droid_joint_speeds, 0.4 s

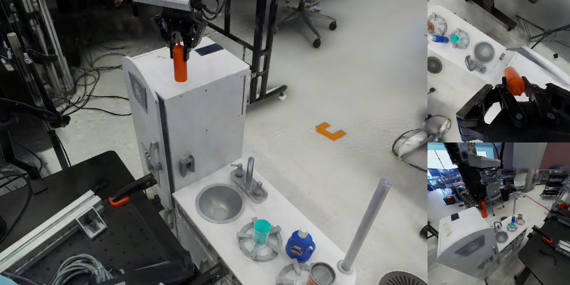R joints 13 34 23 -95 -15 121 7, 551 357 492, -7 -4 -100, -58 82 1, 33. Camera 190 -365 924, 40 62 -67, 84 -54 0

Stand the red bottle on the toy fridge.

[0.22, 0.21, -0.02, 0.35, -0.03, -0.14, 0.09, 1.00]
